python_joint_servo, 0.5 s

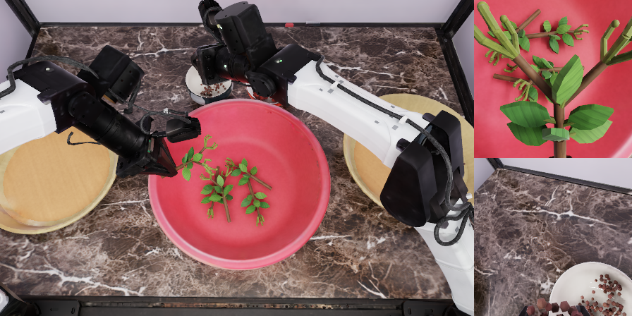R joints 47 143 133 -22 -1 19, 490 83 157, 59 60 -54, 54 -79 -29, 30. L joints -32 98 78 -57 34 42, 249 130 136, -17 -57 -81, -96 -11 27, 6. Camera -2 2 706, 44 1 -90, 1 -100 -1
right.servo_j([0.825, 2.502, 2.316, -0.387, -0.013, 0.336])
right.gripper.move(0.030)
left.servo_j([-0.565, 1.719, 1.355, -0.986, 0.591, 0.741])
left.gripper.move(0.006)

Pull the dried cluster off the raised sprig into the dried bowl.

right.servo_j([0.804, 2.637, 2.401, -0.514, 0.015, 0.383])
right.gripper.move(0.028)
left.servo_j([-1.014, 1.903, 1.531, -0.916, 0.046, -0.119])
left.gripper.move(0.000)
